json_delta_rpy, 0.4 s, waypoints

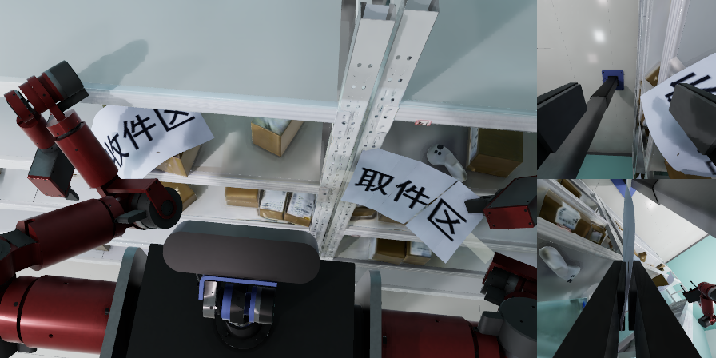R 331 -440 173, 17 60 -78, -68 64 35, 2. L 318 428 152, -3 -1 -100, 100 -1 -3, 78. Camera -93 -42 1127, 42 4 -91, 10 -100 0

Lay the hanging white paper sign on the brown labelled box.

{"right": {"position": {"x": 4.8, "y": -45.0, "z": 28.3}, "rotation": {"roll": 10.4, "pitch": 1.7, "yaw": -13.3}, "grip": 0.00}, "left": {"grip": 0.99}}
